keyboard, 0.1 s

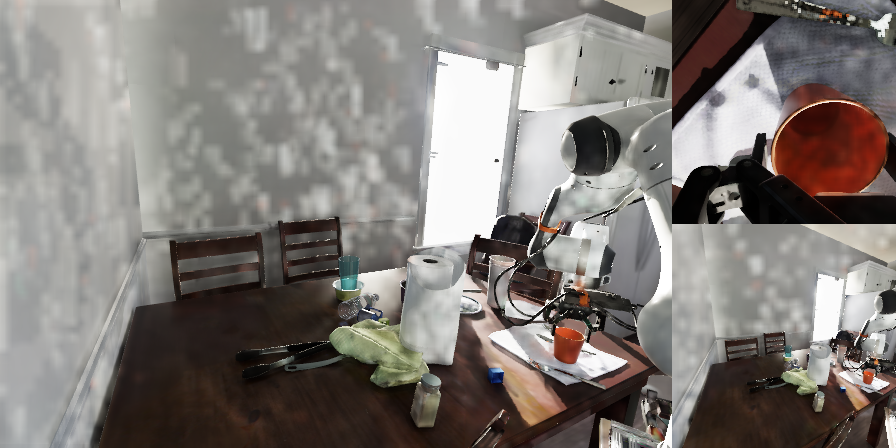R 700 498 876, 0 100 1, -94 -1 35, 82. Camera 572, 1 20 98, 100 -3 0

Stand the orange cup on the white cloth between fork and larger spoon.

> z7
